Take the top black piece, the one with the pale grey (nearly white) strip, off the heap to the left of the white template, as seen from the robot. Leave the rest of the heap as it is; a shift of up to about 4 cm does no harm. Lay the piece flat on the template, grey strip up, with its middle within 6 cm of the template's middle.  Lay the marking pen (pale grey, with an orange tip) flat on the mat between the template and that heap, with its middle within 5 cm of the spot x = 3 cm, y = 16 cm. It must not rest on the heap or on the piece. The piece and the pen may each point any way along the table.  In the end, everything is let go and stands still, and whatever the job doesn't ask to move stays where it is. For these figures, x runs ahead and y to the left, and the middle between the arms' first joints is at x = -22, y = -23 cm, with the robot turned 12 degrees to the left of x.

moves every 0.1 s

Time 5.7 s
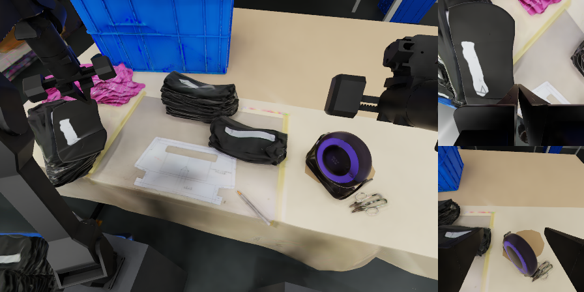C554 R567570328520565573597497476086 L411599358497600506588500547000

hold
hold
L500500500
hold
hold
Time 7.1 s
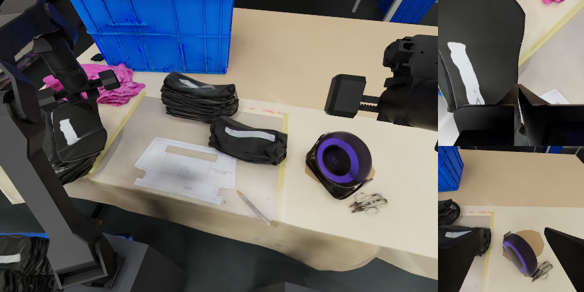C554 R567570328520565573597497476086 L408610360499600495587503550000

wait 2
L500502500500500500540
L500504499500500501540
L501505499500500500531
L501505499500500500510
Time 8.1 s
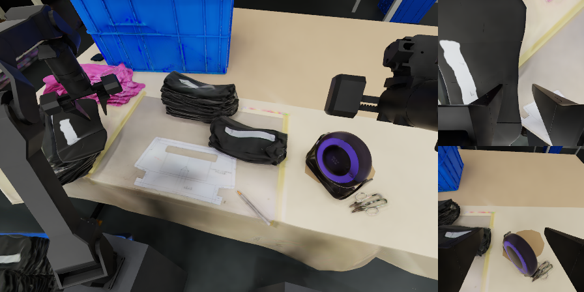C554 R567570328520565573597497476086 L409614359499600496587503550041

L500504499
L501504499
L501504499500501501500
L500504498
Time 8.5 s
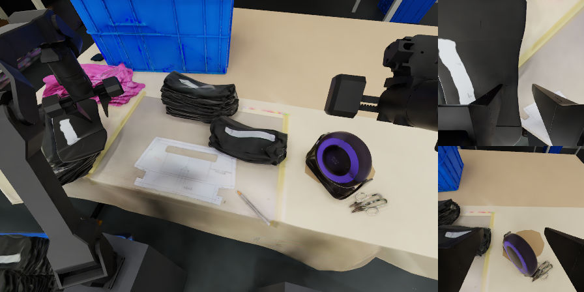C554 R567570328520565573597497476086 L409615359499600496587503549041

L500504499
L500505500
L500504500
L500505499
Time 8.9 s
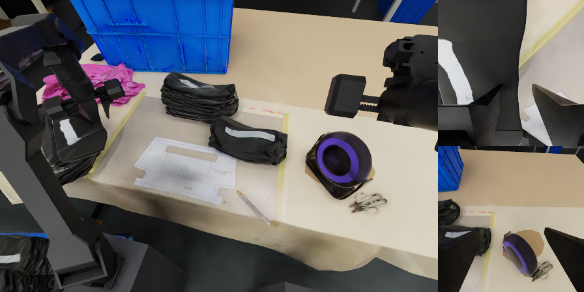C554 R567570328520565573597497476086 L409617359499600496587503549041

L499505499
L500504500
L500502499
hold
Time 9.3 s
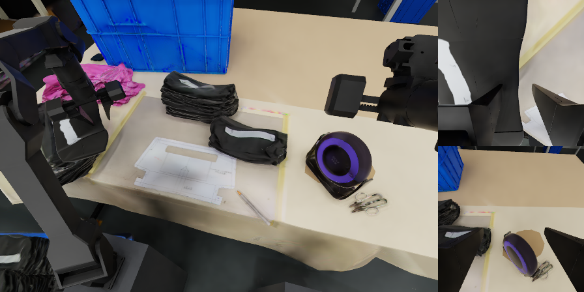C554 R567570328520565573597497476086 L409618359499600496587503549041

hold
hold
L500501500499500500460
L500501500499500500460
L500500500500500500475
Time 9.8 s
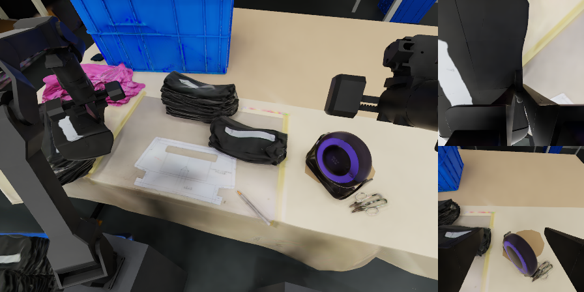C554 R567570328520565573597497476086 L409618358498600495587504549007

L500499500500499500493
L500500500500500500493
L500500501500500500493
L501492500
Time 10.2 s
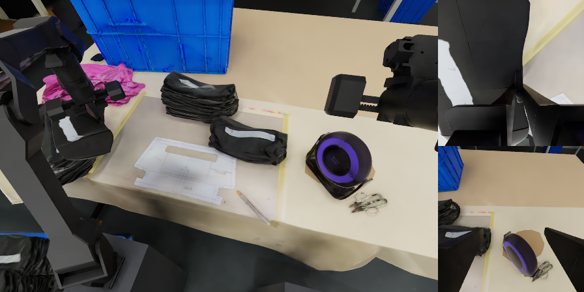C554 R567570328520565573597497476086 L409618359498600496587504549007

L501483500
L510474498502503500493
L519471495503505500493
L528471493504507500493
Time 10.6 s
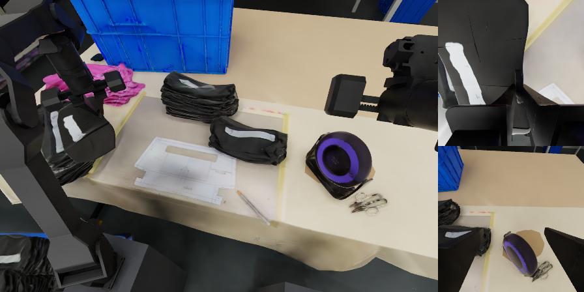C554 R567570328520565573597497476086 L414608358498600498589503545007

L533472491505507500493
L536472491506508500493
L535473490505508500493
L521484494503505500493
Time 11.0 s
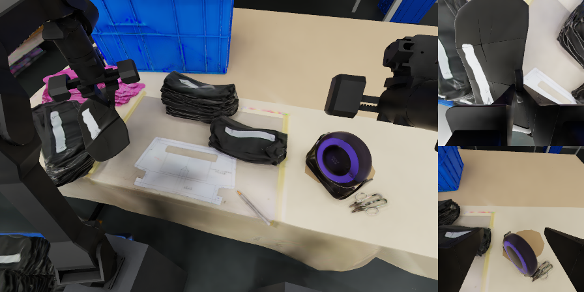C554 R567570328520565573597497476086 L427597355498600505594500535007

L507495498
hold
hold
hold
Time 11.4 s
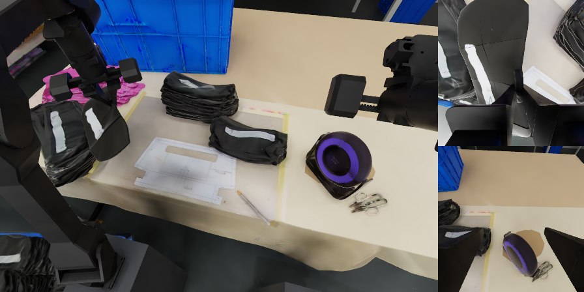C554 R567570328520565573597497476086 L428597355498600506594500535007

hold
L501499500500501500493
L504499499500505500493
L508498498500510501493
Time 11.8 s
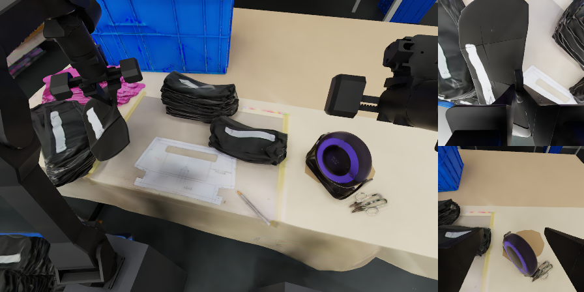C554 R567570328520565573597497476086 L429597355498600506595500531007

L512499497500516501493
L516498496500520502493
L519498494500524502493
L522497494501528502493
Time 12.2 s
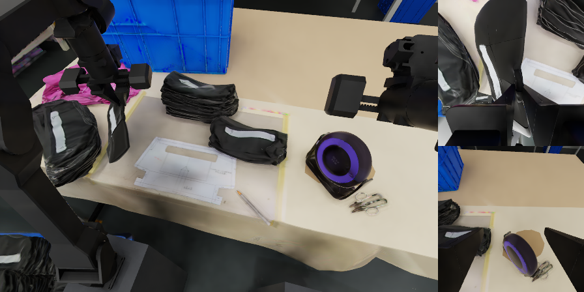C554 R567570328520565573597497476086 L435596353499600506600501507007

L524497492501531502493
L526497491501534503493
L527497489501535503493
L527497488501537503493
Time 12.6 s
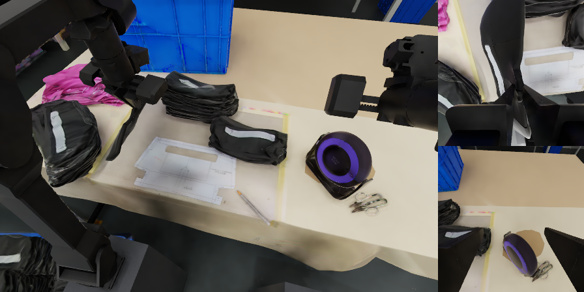C554 R567570328520565573597497476086 L447594349500600508590503456007

L526497486501538503493
L526497485501539503493
L526498485502538503493
L524497485502537503493
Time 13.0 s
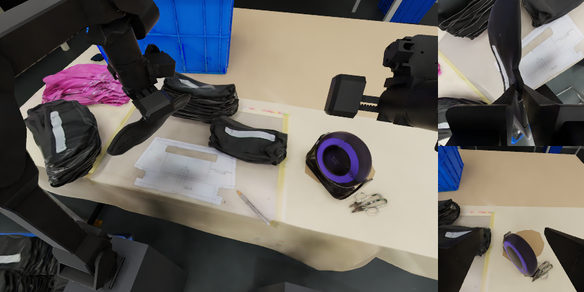C554 R567570328520565573597497476086 L458593344502600509555506417007

L522498484502536503493
L521498484502535503493
L519498484502533503493
L517498486502530503493
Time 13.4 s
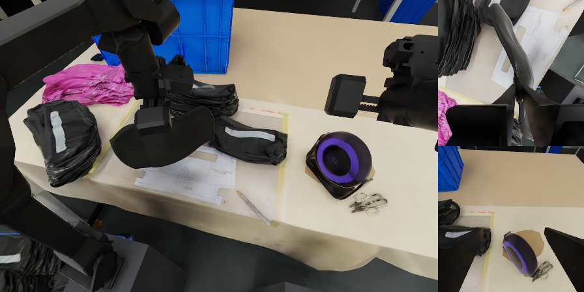C554 R567570328520565573597497476086 L465592338504599510515509402007

L514499487501526502493
L512499489501522502493
L510500491501518501493
L507500493501514501493
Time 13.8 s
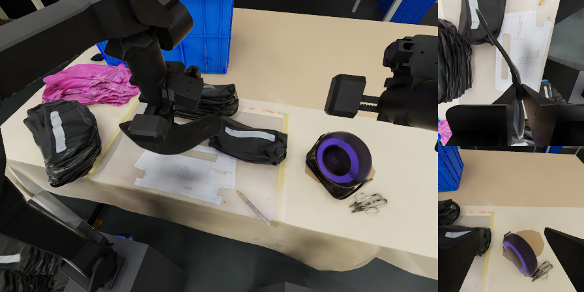C554 R567570328520565573597497476086 L471592333506599510481510402007

L504500496500508501493
L502499498500503500493
hold
hold
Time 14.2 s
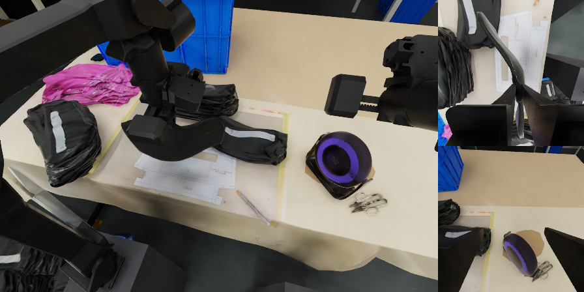C554 R567570328520565573597497476086 L471591332506599509476511403007

hold
hold
hold
hold
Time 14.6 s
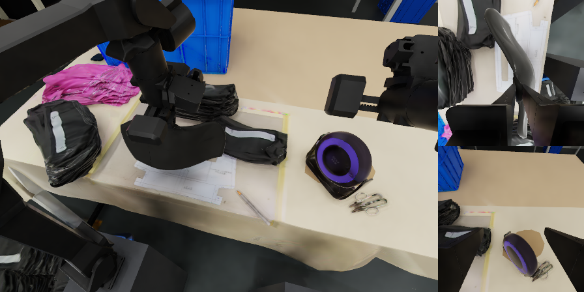C554 R567570328520565573597497476086 L471591332506599509476511403007

hold
hold
hold
hold
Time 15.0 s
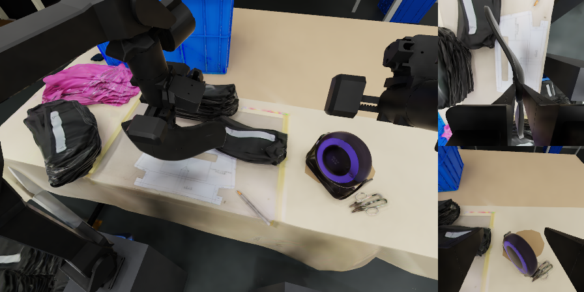C554 R567570328520565573597497476086 L471591332506599510476511403007

hold
hold
hold
hold
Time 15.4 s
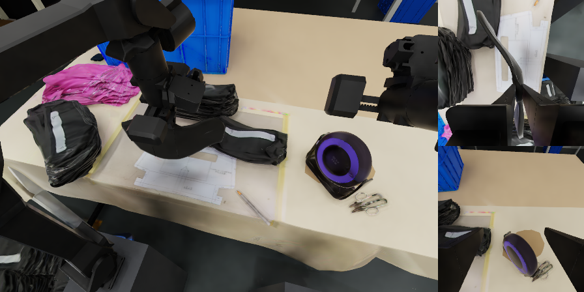C554 R567570328520565573597497476086 L471591332506599509476511403007

hold
hold
hold
hold
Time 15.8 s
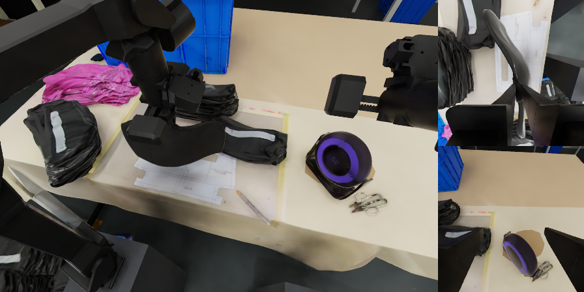C554 R567570328520565573597497476086 L471591332506599509476511403007

hold
hold
hold
hold
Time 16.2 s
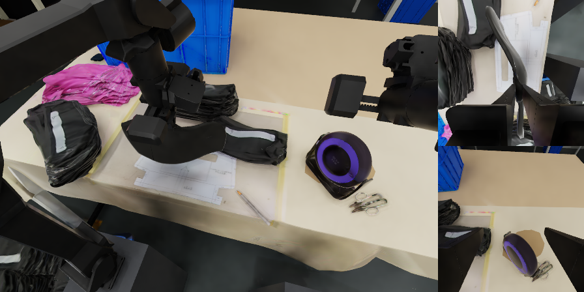C554 R567570328520565573597497476086 L471591332506599509476511403007

hold
hold
hold
hold
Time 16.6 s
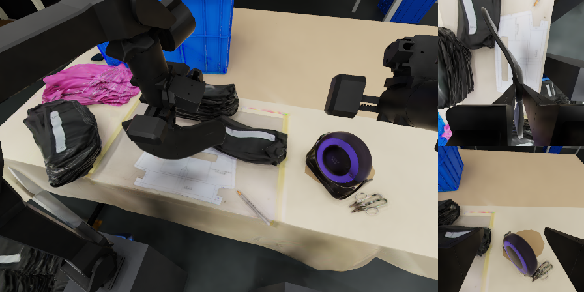C554 R567570328520565573597497476086 L471591332506599509476511403007

hold
hold
hold
hold
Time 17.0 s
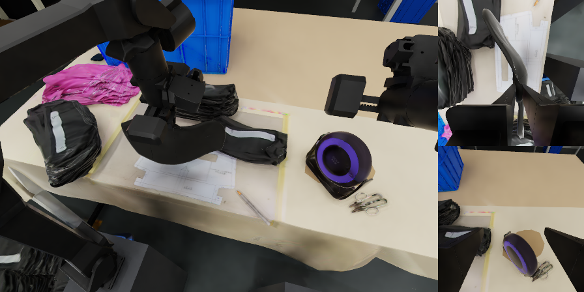C554 R567570328520565573597497476086 L471591332506599509476511403007

hold
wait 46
L501503506499505502493
L502504511498511503493
L503505511498512503493
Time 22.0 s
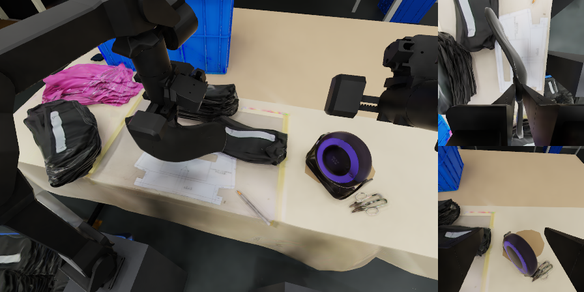C554 R567570328520565573597497476086 L472592335505600507467508406007

L504505511499510502493
L504506512500509502493
L505506513500509501493
L505506512500508501493
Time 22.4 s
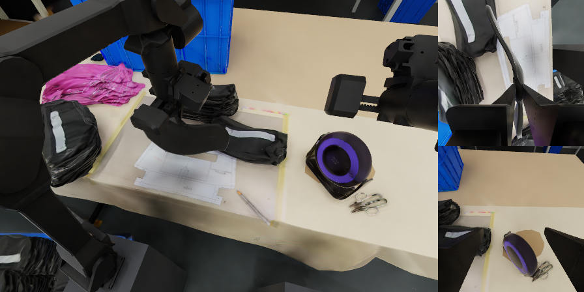C554 R567570328520565573597497476086 L474594339504600506457507410007

L504507511499508501493
L504508511499509502493
L505508512499509502493
L505507512498509502493
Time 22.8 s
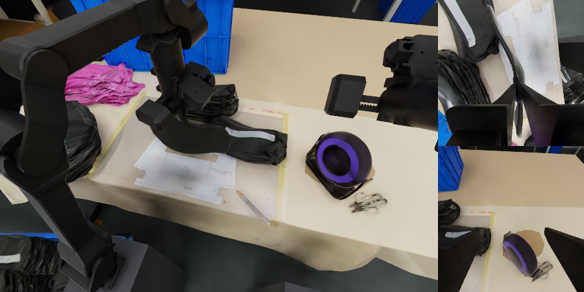C554 R567570328520565573597497476086 L476598344503600504445505416007

L505508512499509501493
L505508512500510501493
L504509512500510501493
L503505507500506500493
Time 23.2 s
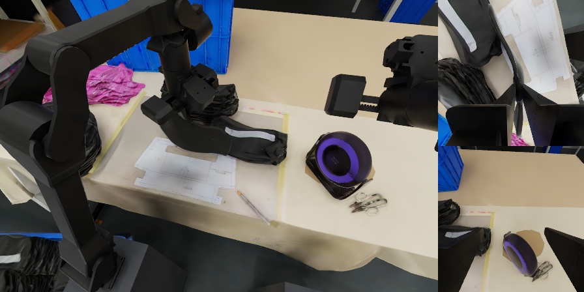C554 R567570328520565573597497476086 L477601348502600502435503424007

L502506505499505501493
L501508506497506502493
L498510500496504502493
L495509493496500502493
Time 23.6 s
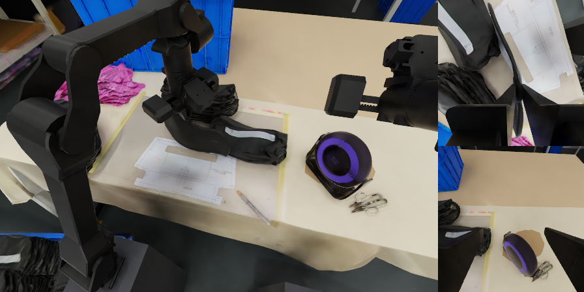C554 R567570328520565573597497476086 L476604348500600498431499428007

L494509490497498502493
L493506490498497501493
L492503489499497500493
L492503488500496500493
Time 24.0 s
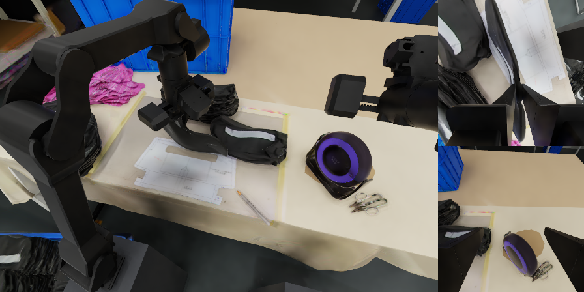C554 R567570328520565573597497476086 L474606344499600496434496425007

L492503488500496500493
L492503488500496500493
L494502491
L496503491500497500493
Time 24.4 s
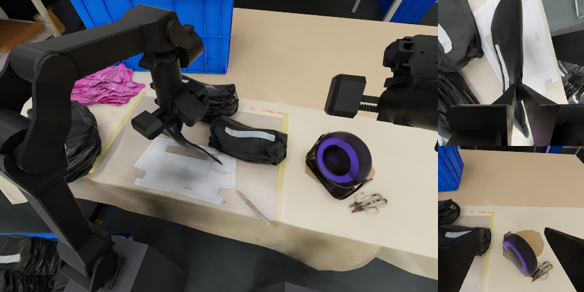C554 R567570328520565573597497476086 L471607340499600496437497422007

L495504489500495500493
L495505488500494500493
L495505488500495500493
L496504489500496500493
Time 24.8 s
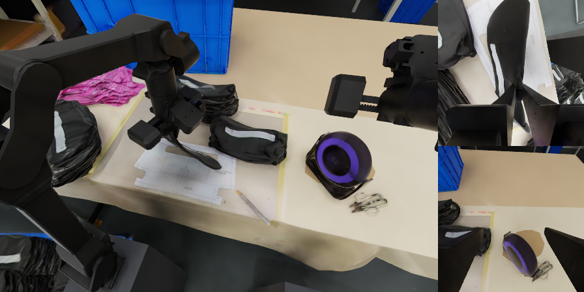C554 R567570328520565573597497476086 L469609335499600496443497418007

L497503490500497500493
L497503493500497500493
L498504493500497500493
L499504493500497500493
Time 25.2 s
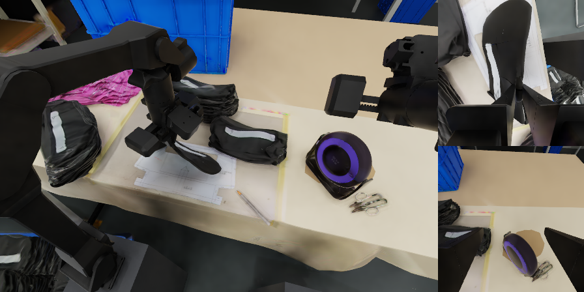C554 R567570328520565573597497476086 L468610332499600497446497416007

L499504494500497500493
L499504495500497500493
L499503495500497500493
L499503496
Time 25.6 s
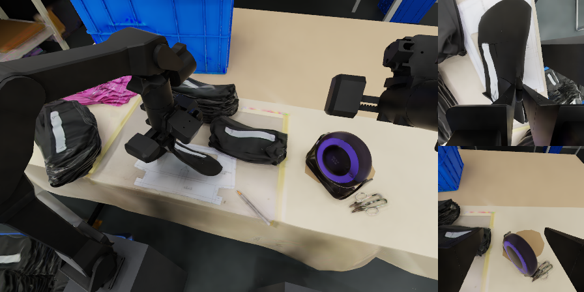C554 R567570328520565573597497476086 L467611330499600497450497414007

L499503496500498500493
L499502496
L500502496500498500493
L500502496500498500493
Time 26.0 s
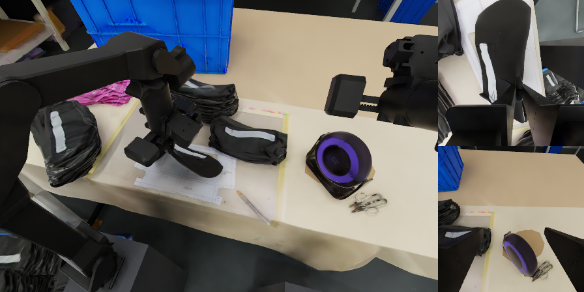C554 R567570328520565573597497476086 L467612329499600497451497413007

L499503496
L500503496500498500493
L499503496
L500502496500498500493
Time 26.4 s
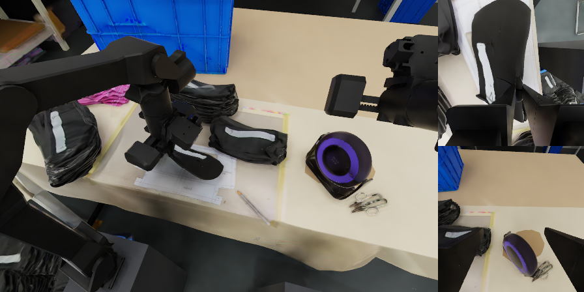C554 R567570328520565573597497476086 L467613327499600497454497411007

L499502496500498500493
L499502497500498500493
L500501498
hold
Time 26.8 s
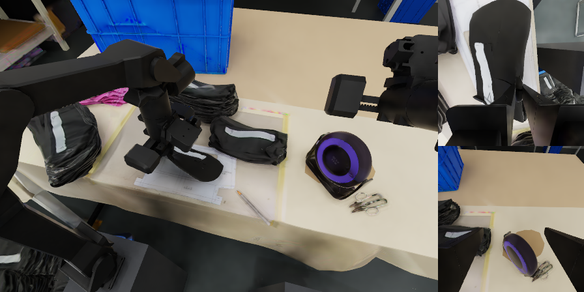C554 R567570328520565573597497476086 L466613326499600497456497410007

hold
hold
L505502497500499500493
L510502495500497500493
L513503493500497500493
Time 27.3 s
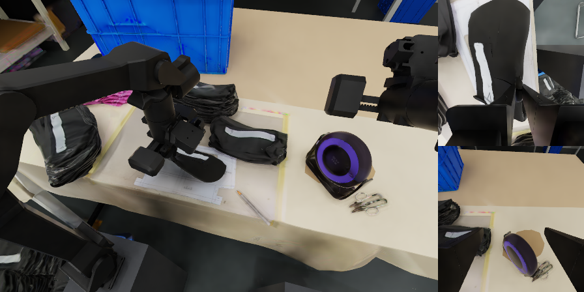C554 R567570328520565573597497476086 L468614325499600497457497410007

L510502495500498500493
L507505495500498500493
L505506495500497500493
L506507494499497501493
